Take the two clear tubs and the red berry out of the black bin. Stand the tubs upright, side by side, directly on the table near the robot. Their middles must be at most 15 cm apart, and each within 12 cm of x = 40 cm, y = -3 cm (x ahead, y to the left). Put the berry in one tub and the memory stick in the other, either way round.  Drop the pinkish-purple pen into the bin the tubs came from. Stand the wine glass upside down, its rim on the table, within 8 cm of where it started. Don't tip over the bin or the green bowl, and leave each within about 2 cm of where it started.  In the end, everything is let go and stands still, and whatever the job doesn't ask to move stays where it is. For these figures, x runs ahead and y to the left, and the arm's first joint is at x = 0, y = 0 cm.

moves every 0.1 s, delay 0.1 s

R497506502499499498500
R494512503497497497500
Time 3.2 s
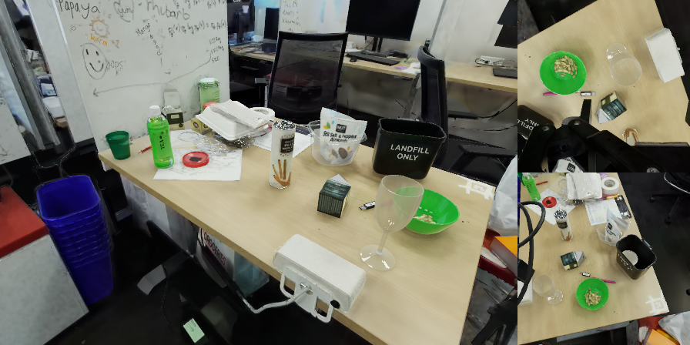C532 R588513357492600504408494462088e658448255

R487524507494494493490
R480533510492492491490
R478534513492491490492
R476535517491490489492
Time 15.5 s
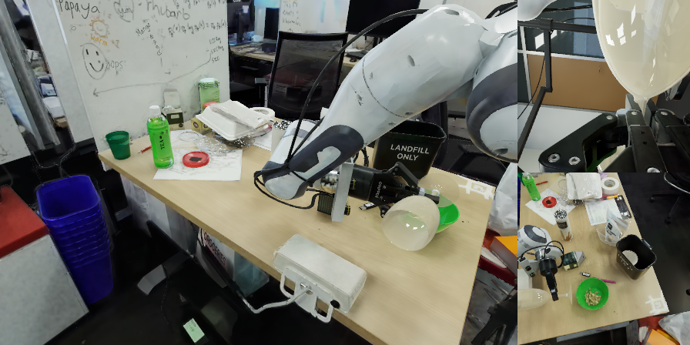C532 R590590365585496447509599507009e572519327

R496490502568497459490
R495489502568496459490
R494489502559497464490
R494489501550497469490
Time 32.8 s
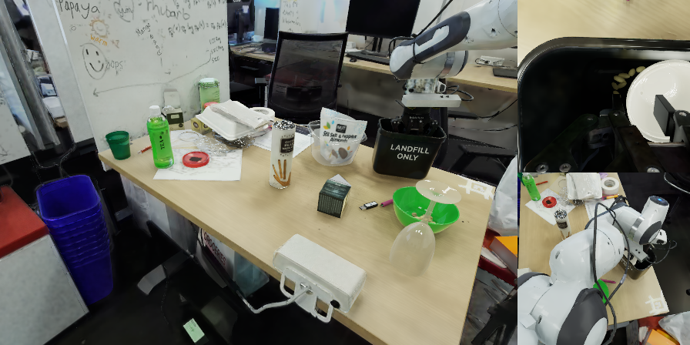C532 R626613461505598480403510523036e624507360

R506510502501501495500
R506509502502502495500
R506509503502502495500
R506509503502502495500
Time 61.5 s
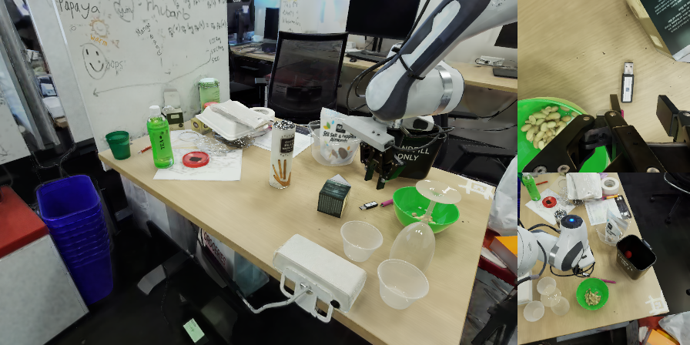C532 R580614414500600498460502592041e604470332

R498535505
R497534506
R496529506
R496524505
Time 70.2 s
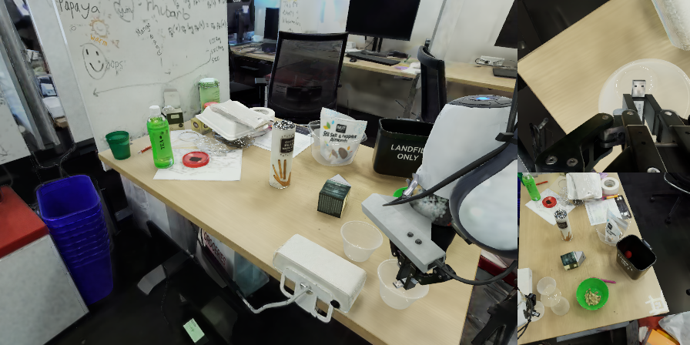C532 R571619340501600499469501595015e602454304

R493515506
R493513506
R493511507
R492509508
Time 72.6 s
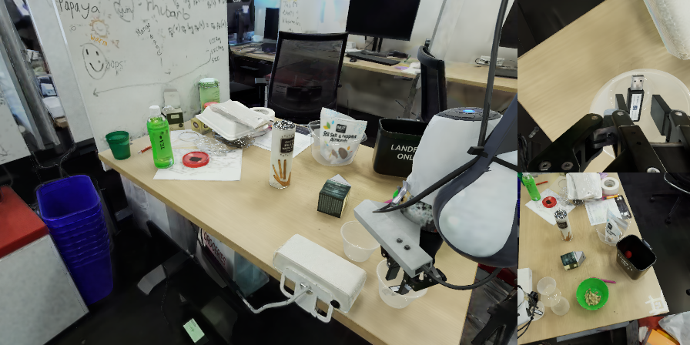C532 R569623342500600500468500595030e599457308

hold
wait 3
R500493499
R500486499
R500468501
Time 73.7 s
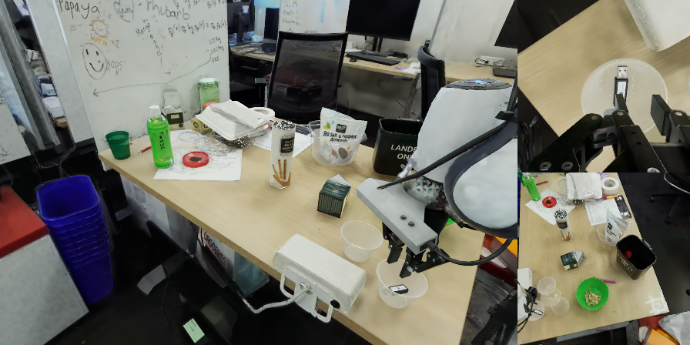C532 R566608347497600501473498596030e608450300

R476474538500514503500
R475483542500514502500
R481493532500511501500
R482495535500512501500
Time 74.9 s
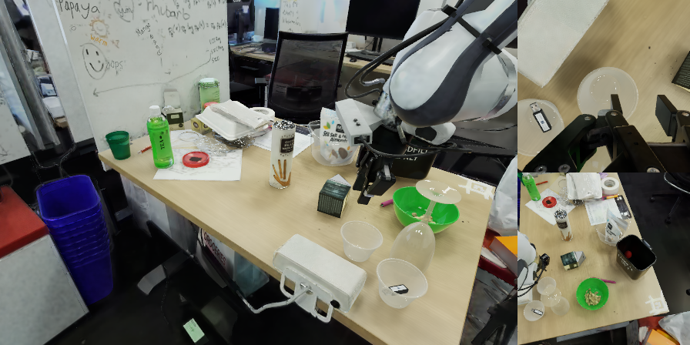C532 R556593380484599507508494599038e611450305

R513495550498518503509
R515495549497517503509
R516495549497517503508
R510498537497513502500
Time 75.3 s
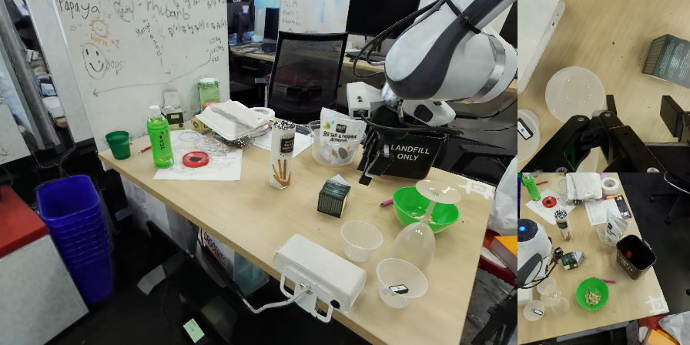C532 R562589394480598510526496596047e612451308

R511498537497512502500
R511498539497513503500
R514496545497515503500
R512499537498512502500
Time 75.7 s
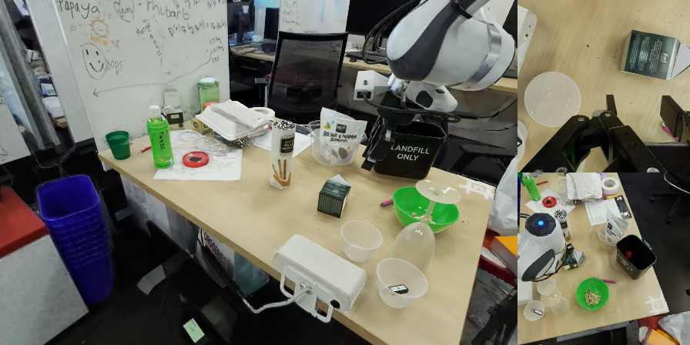C532 R565586402477597511536498593047e613451311

R514499538498512502509
R515499539497513503509
R518497544497515503507
R514499536497512502500
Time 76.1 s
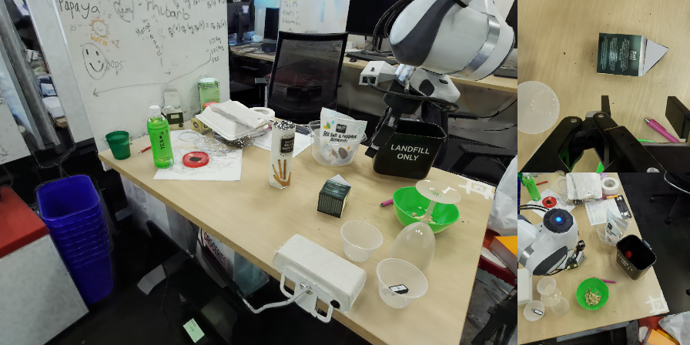C532 R571583412475596514547500588057e614452313

R517500536496513502500
R520501535496514503500
R524500539495516504500
R531501540495517504500
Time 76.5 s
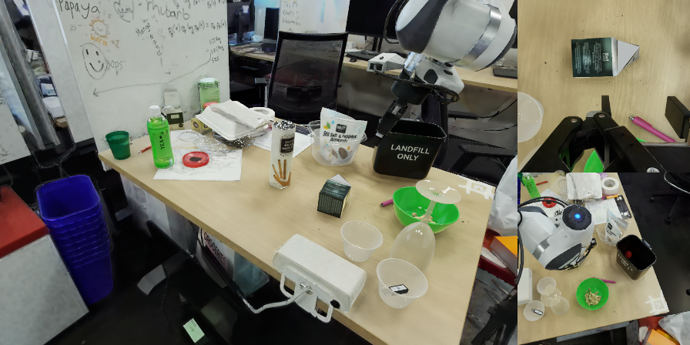C532 R578581420472595515557503582056e616453317

R534501540494517504500
R536502539494518505500
R525504530495513503500
R525505529495513503500
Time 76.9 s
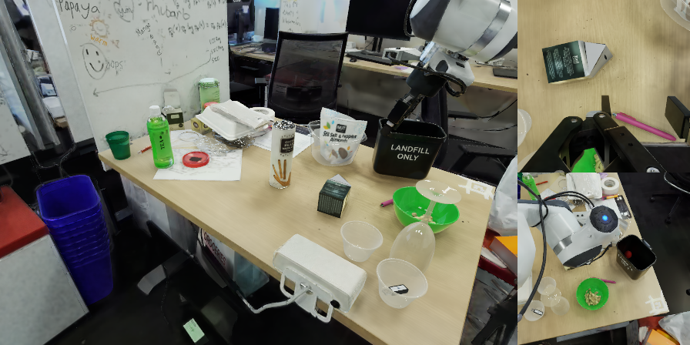C532 R590578430468593517569510572056e618454321

R526505529495514503500
R532504532494516504500
R526505527495513503500
R528505529495513503500
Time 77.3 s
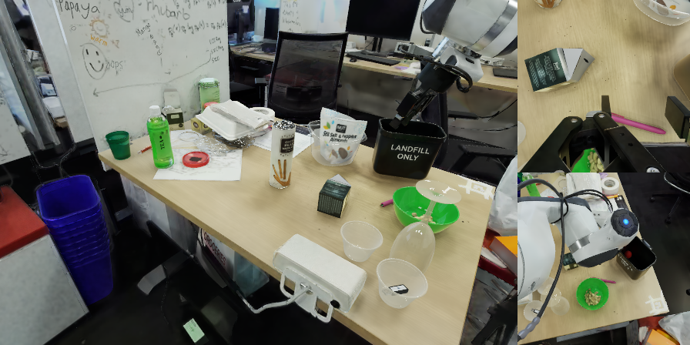C532 R599577437466592519576515563056e620456324

R529505530494514504500
R533504533494516504500
R526506528495512503500
R525509532494513503500
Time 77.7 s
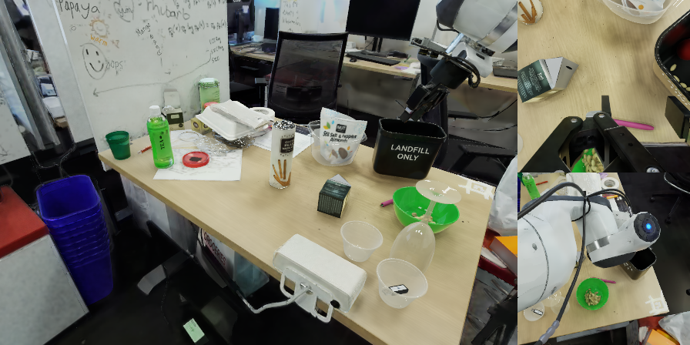C532 R607576442464591520582520554056e622458327

R522512537493515503500
R522514541492516503500
R519518544492516503500
R514521542492514502500
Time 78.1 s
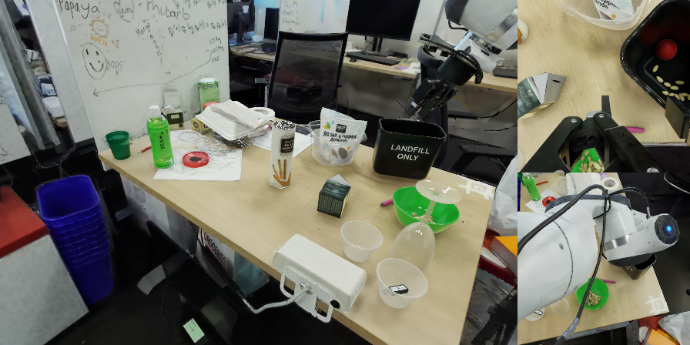C532 R614576450462590522587526542056e623461333

R509522538493512501500
R505521534494510500500
R502519529494508500500
R502517525495507500500
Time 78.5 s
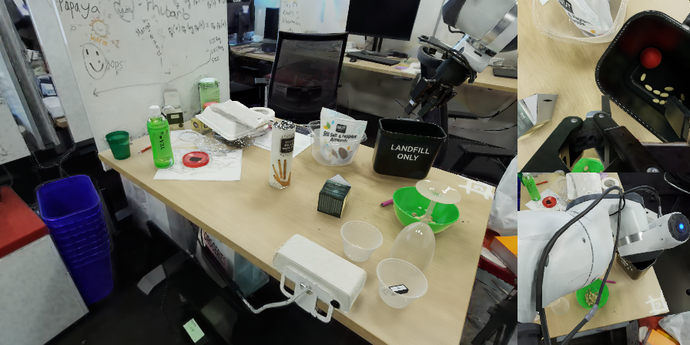C532 R616579458462590522590529533056e623467339

R502515521495506500500
R503515518495506500500
R502514517495506500500
R502514516495505500500
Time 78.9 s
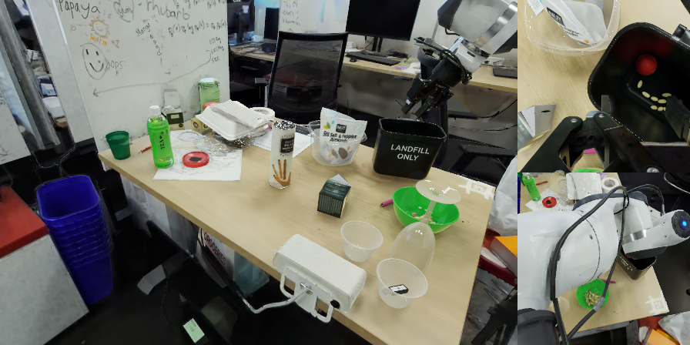C532 R617580462462590522591531529056e623471342

R502514515496505499500
R501514512496504499500
R501513509496503499500
R500512507496503499500
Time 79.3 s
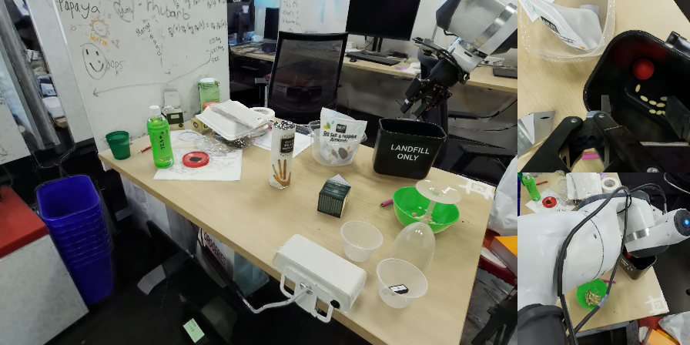C532 R617581465463590522591531527056e623473344

R501511506497502499500
R501511505497502499500
R501511505497502499500
R501510505497502499500
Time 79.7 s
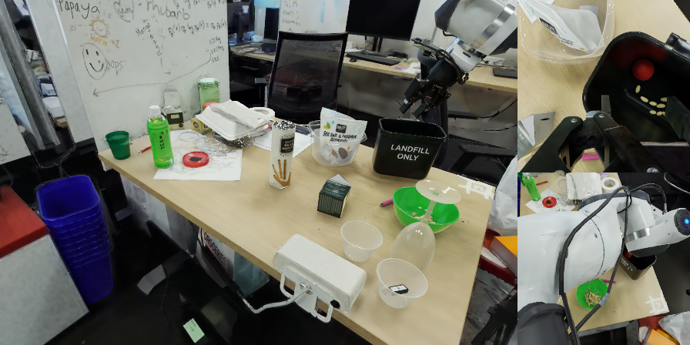C532 R617582465463590521591532525056e623474345

R501508504
R500504503
R500501501
hold
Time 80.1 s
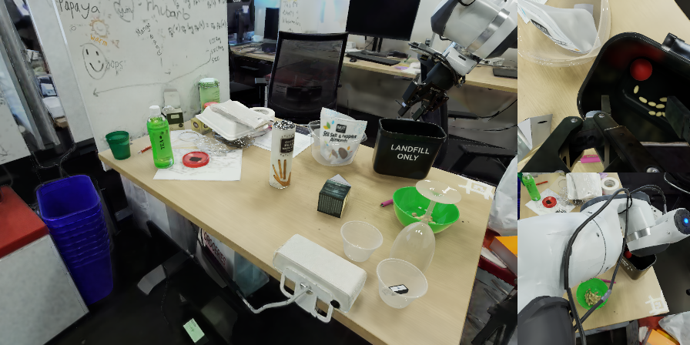C532 R617584467463591520592532523056e622476346

R500497498
R500498497
R500498497
R500499497
R500499497
R500499497
R500499497
R500499497
R500504497
R500510497
R499525498499501501500
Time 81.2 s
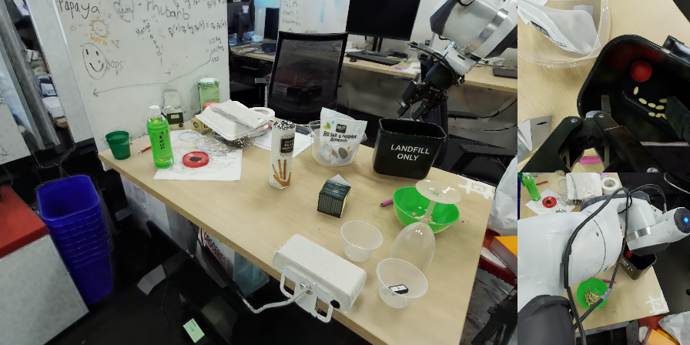C532 R617584467464591520592532523056e622477347

R497538500
R497537502499501501500
R496543506500501502500
R497546511501502502500
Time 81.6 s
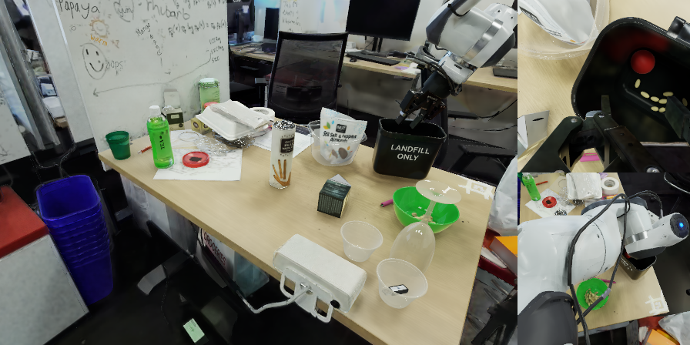C532 R616593463464592516592533522056e621480348

R498541515502502503500
R497545517502502503500
R496548519502502503500
R496538519503501502500
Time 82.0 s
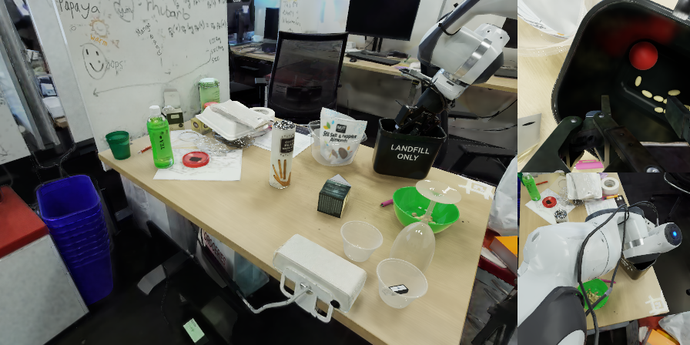C532 R615606463463592514592535518056e621487352

R494539520504502502500
R492539522504503502500
R493529520504503502500
R495530520503503502500
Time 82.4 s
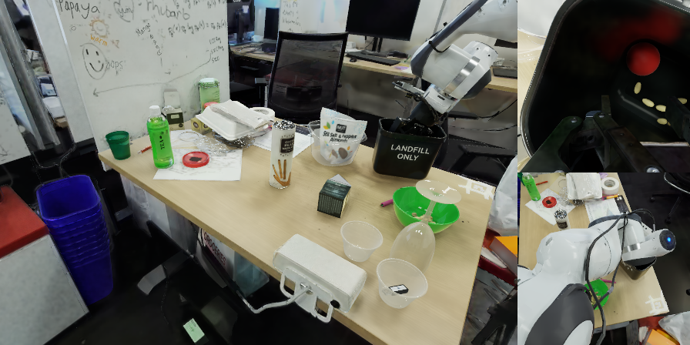C532 R613614465463592514592535517056e621493355

R496529520503504502500
R497523519503504502500
R498523518504505501500
R498522518504505501500
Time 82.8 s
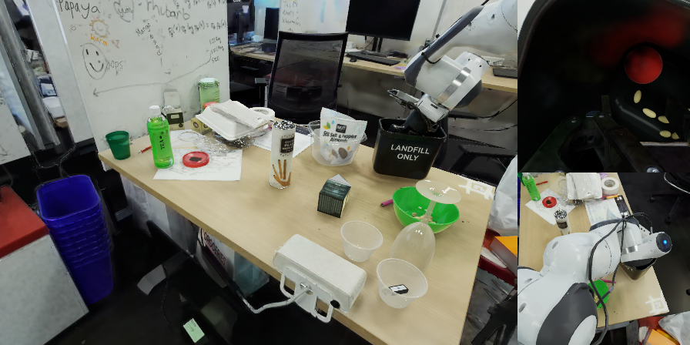C532 R613620466463592515592535516056e620498357

R498518517504504501500
R499517517504505501500
R500515518505505500500
R501514518505505500500
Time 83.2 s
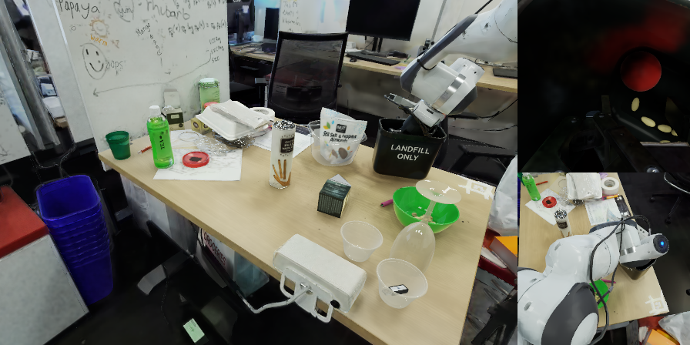C532 R613623468464592516593533514056e620501358

R501513518505505500500
R501513519505505500500
R501512518505505500500
R501511517505505500500
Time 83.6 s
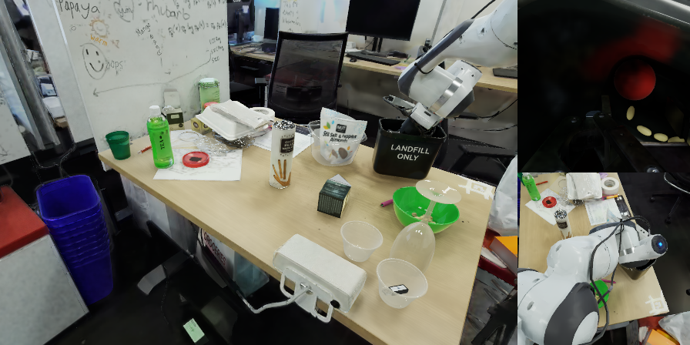C532 R613624470466592519594532513056e620503358

R500510516505505500500
R500509514504504501500
R499508512504503501500
R499508511504503501500
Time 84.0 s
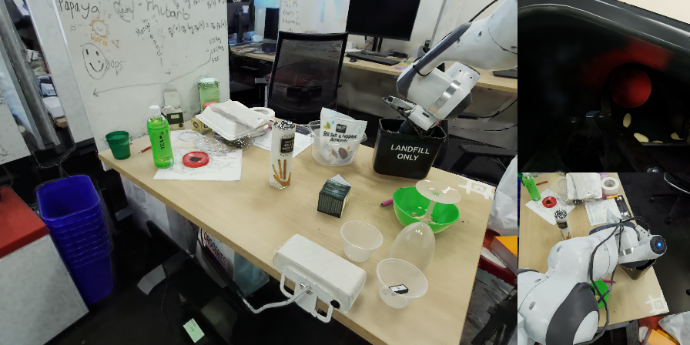C532 R614625471467592521594531512056e620504358

R499507510503503501500
R499507510503502501500
R499507508502502501500
R500506506502501501474
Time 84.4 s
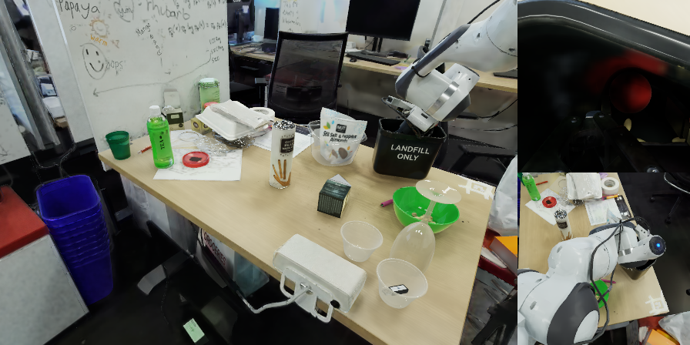C532 R613627473467592524594531510055e620505359

R501503504501501501474
R501500502501500500475
R501498501500500500486
R500498500500499500489
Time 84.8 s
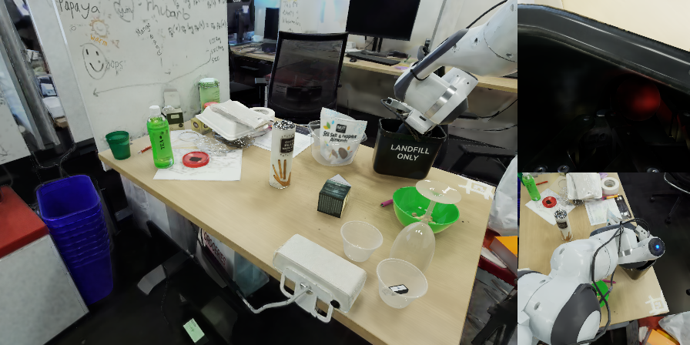C532 R613627474467591525594531510040e620507359

R500498499500499500489
R500499499500499500489
hold
R500499498
R500499498
R500499498
R500499498
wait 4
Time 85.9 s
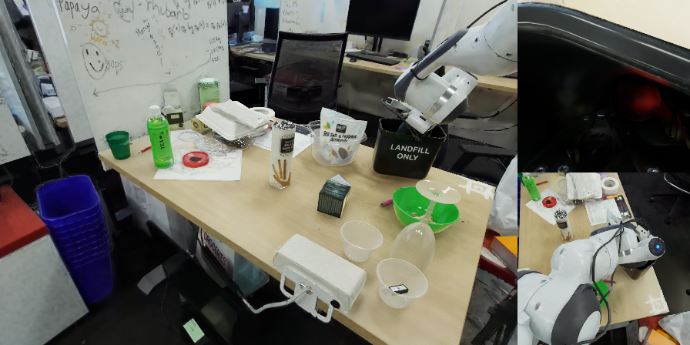C532 R613627474467591525594531511040e620507359

hold
R500499498
R500499498
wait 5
R501498496
R501496494498500500490
R503490490497499501490
R504484486496498501490
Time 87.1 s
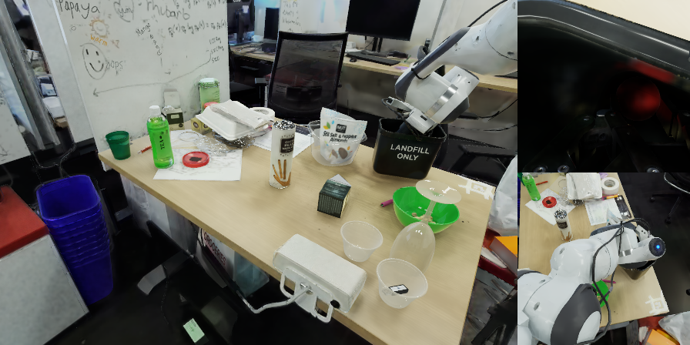C532 R614626473466591524594532510040e620504359

R505471485497495501490
R506460485499492501490
R508444485500490500490
R509433484500489498490
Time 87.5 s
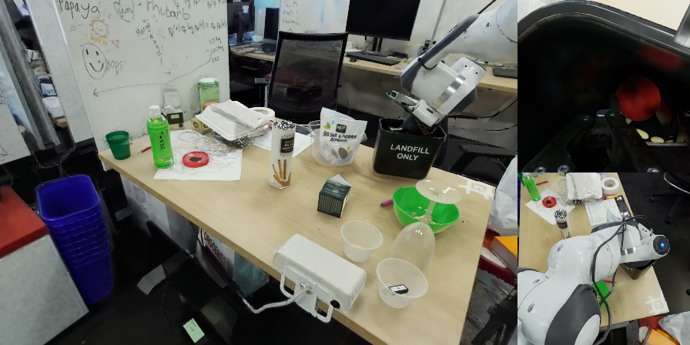C532 R614617471464591522593533516040e621497357

R510424483500489497490
R510421481500489496490
R509422479500489495490
R508424478500489495490
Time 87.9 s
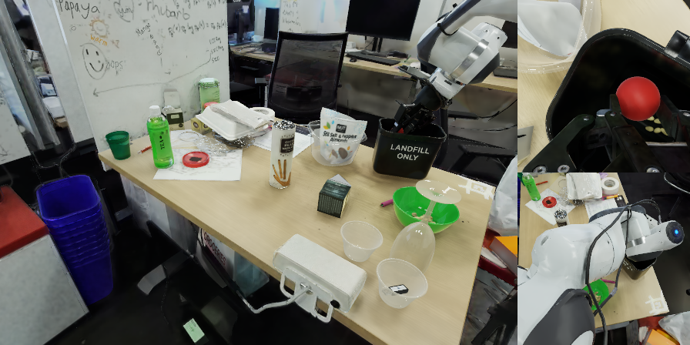C532 R617594469464591519591530527040e623483350

R506438467501490494490
R505451458501491493490
R502471448501493492490
R500486443501494492490
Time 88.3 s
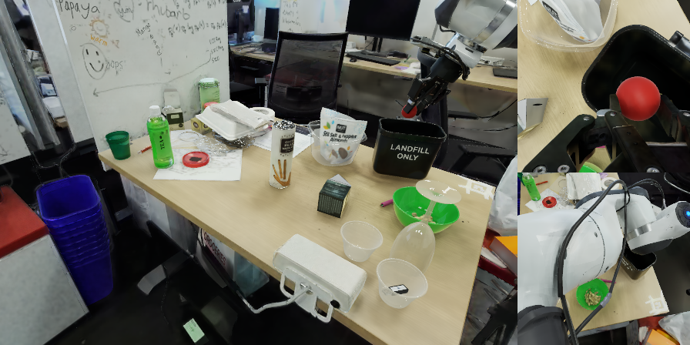C532 R618576458467593516589525538040e623468339

R500494443502496492490
R502498458502498493490
R500499461502498493490
R497498462503497493490
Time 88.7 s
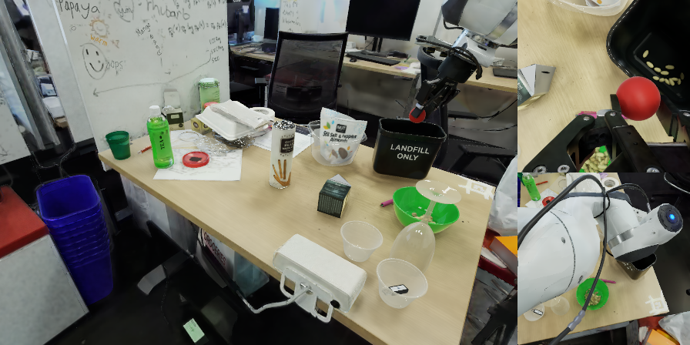C532 R615577444471595514588520543040e622460330

R495498460503496492490
R489499459503494492490
R484500460503493493490
R481501463503493493490
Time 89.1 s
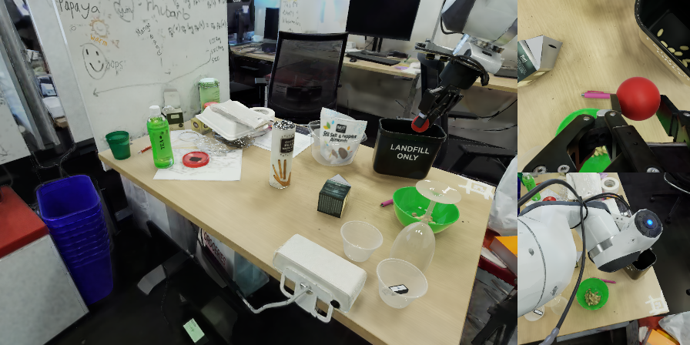C532 R611578432476596513586515549040e621455323

R478503466503492493490
R476504470503492493490
R474504472502493493490
R482502483502496495490
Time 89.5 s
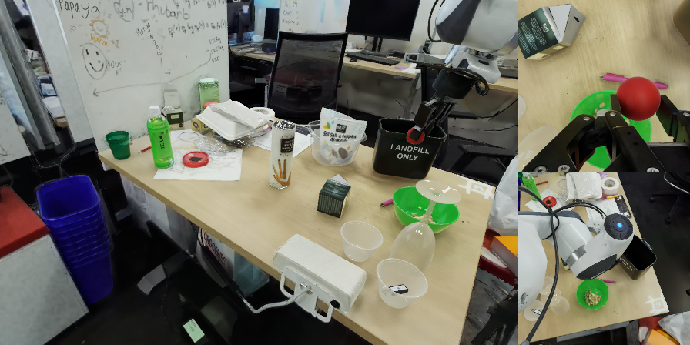C532 R602581420480597510579510560040e621452317

R481502484502496495490
R480502484503496495490
R476504481503495494490
R479502487503497495490
